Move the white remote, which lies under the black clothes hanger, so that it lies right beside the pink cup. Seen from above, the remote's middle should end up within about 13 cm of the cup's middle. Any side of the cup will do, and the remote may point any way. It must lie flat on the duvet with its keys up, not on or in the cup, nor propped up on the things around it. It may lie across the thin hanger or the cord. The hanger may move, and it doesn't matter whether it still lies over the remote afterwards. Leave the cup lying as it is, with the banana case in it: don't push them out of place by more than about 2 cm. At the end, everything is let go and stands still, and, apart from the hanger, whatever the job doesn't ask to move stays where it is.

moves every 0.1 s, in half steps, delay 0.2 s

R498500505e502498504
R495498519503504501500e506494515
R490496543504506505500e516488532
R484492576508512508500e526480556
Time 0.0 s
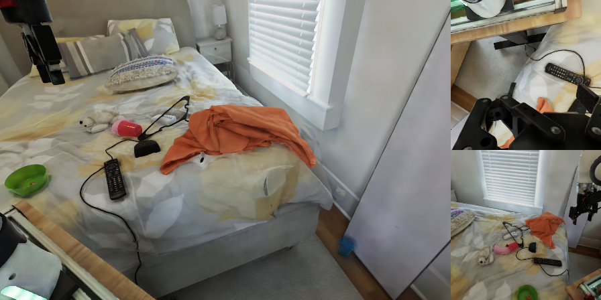C536 R408538372500598480426513566089e389437272

R476490610511518511500e539474583
R471490638511524517500e553470610
R468496663511530521500e563472634
R469502686513536525500e574478656
R473512706512540528500e581488674
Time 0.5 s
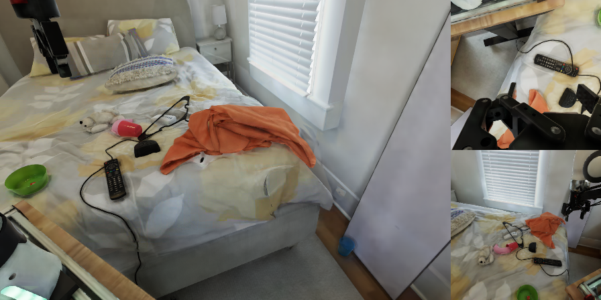C536 R406536388495599489432505573089e395434283

R480524721510546530500e588502689
R486538731509550531500e590522701
R494556739507556532500e588542706
R504574743507560532500e584564707
R514590741505564533500e585586703
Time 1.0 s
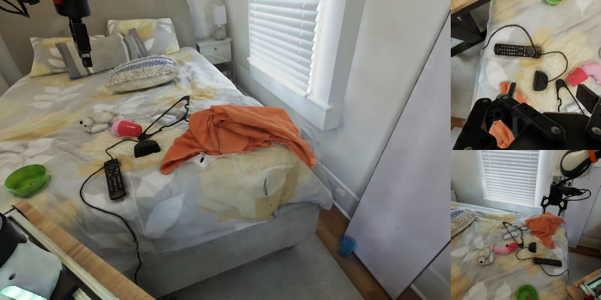C536 R403539420480598501451489587089e406433307

R524606735505566533500e582606696
R535620724503568533500e579624684
R545632711502570532500e571640670
R552644693500570530500e564652653
R560652674501568528500e554660635
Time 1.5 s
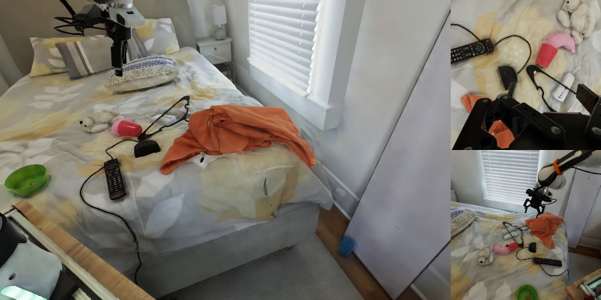C536 R408558458467593515491481598089e419447340

R562656654500566526500e545664618
R564654632499564524500e536662598
R561648611500560520500e529656579
R558636593501554517500e520646563
R551618576500548515500e514630548
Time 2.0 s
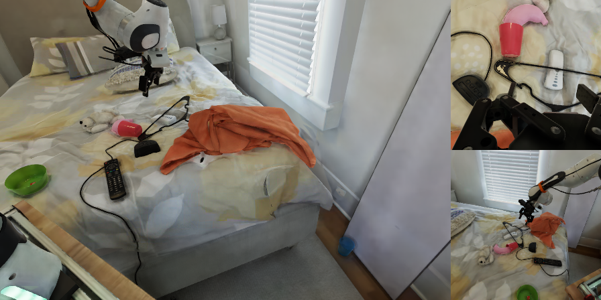C536 R419588483464589529533484593089e428473361

R545598561501542513500e508612536
R537572552502534510500e504590526
R526544541503524507500e501564517
R516518532502516506500e498540510
R509500527503510503500
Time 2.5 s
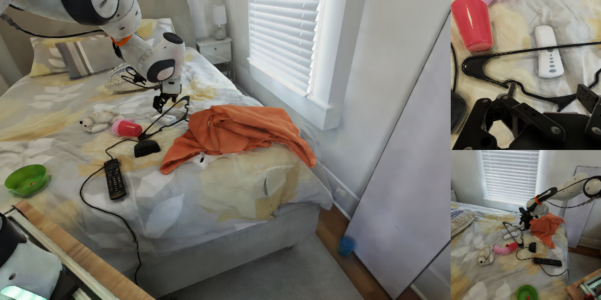C536 R427610491466587536556488582089e432492369

R506492524503508501500
R503490518503506501500
R502492516501506502500
R502496514501506502500
R502498510
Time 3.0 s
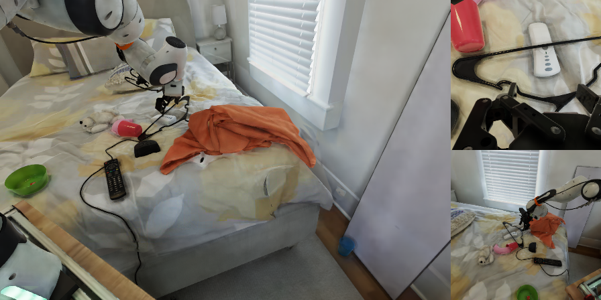C536 R429611494466586538559488580089e432496370

R502500506
hold
hold
hold
hold
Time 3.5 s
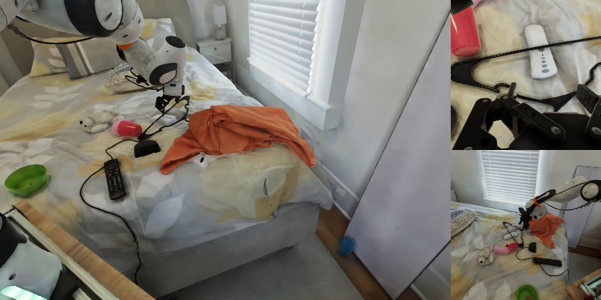C536 R429611495467586539561488579089e431497371

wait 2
R492514508502502499500
R487530516
R482550529505506496500
R479566539507508495500
R477574544507508495500
R480572545507506495500
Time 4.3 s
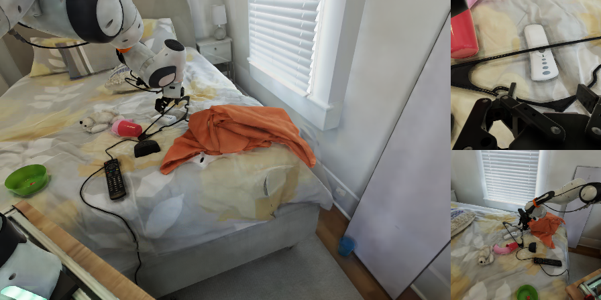C536 R427615496467586540562487578089e430501371

R487558542506506498500
R495548539506504498500
R499538535
R502532530
R501528523
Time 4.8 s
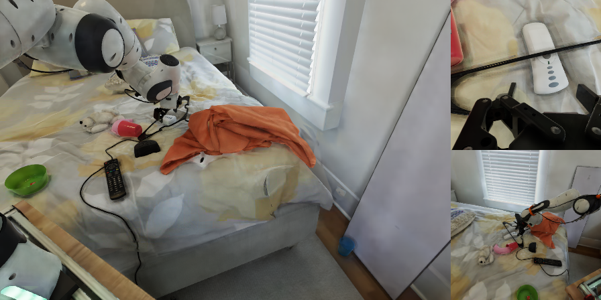C536 R422627503470585543564485575089e424516374

R501522517
R501518513
R502518510
R502518510
R501520508
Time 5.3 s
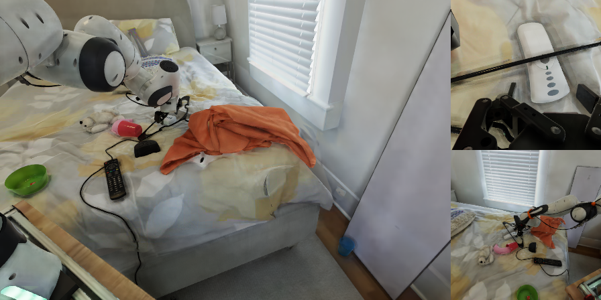C536 R421630506471584545565483574089e422524374

R502518506
R503514503
R507508501
R508504499
R510504498
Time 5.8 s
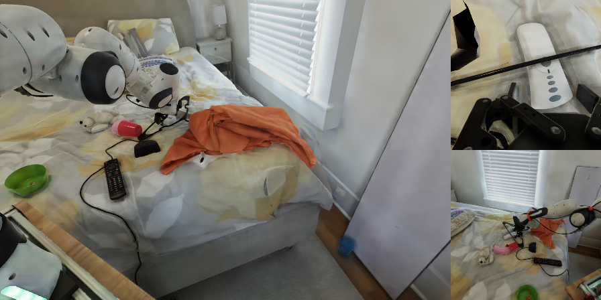C536 R420633507471584545565483574089e420530373

R509504496
R507504497
R505504496
R505502496
hold
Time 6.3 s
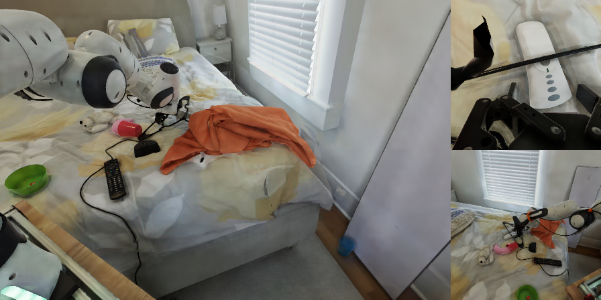C536 R421633507471585544564483575089e420532373

hold
hold
hold
R496498500
R496498500
